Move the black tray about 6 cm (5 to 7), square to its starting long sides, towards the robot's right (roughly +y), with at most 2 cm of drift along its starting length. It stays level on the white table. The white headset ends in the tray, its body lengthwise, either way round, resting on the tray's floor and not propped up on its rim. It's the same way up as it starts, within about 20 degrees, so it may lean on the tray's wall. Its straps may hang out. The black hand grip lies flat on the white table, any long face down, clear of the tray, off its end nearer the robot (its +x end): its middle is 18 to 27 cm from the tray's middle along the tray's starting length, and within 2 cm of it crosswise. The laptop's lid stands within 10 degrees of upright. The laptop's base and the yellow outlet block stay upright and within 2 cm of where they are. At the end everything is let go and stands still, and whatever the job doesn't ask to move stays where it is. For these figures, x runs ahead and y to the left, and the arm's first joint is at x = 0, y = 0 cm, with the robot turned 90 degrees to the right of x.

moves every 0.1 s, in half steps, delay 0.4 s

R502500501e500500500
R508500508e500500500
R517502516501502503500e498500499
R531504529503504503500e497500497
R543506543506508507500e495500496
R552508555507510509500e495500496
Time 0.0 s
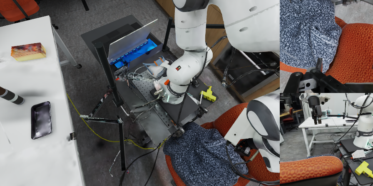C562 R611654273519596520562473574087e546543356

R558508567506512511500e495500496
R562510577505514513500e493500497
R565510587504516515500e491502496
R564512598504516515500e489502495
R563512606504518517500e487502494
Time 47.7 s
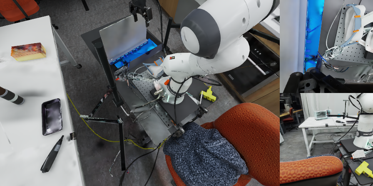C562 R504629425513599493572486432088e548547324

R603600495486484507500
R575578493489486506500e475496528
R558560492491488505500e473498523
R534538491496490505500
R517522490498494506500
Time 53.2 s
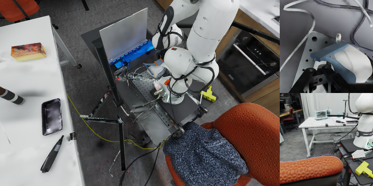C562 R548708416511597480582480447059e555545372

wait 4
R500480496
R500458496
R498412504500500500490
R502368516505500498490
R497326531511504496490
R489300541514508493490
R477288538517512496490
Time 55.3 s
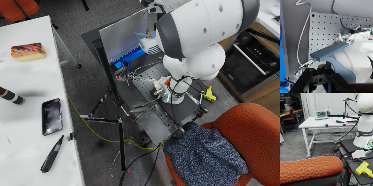C562 R533649418510596473563473427059e535551322

R348344469509534510490
R331370457508534508490
R322390449508534508490
R314418441508534508490
R310440435508532508490
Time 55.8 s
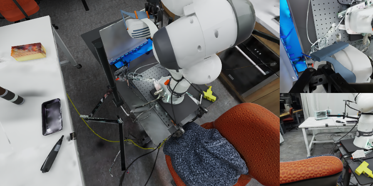C562 R514620414504596474545475414059e533554316

R310456430508532508490e474524475
R311464429508532508490e474524480
R309468428508532508490
R307468431508532508490
R321468444509528508490
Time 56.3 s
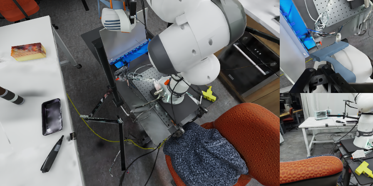C562 R483607405497597474522476406059e529556315

R339470454510526511490
R370470468510520511490
R395470476510514511490
R428472486509508510490
R447474492508502512490
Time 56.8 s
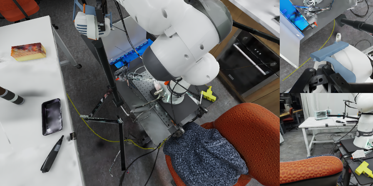C562 R452607391494597475500475403059e525559314

R459476495508500512490
R463476495508498512490
R464478493508498512490
R464478493508496512490
R470480494509498510490
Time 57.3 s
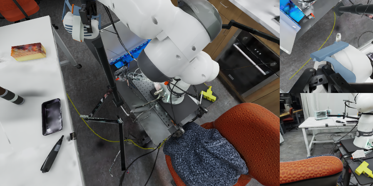C562 R441606388493597477492476403059e521560314

R482488496507498505490
R494494499
hold
R503500503
R505500504
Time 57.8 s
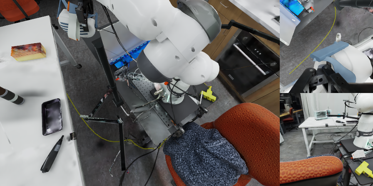C562 R437604387489597478493478403059e521561314

R503500503
hold
hold
R502502496
R502502496
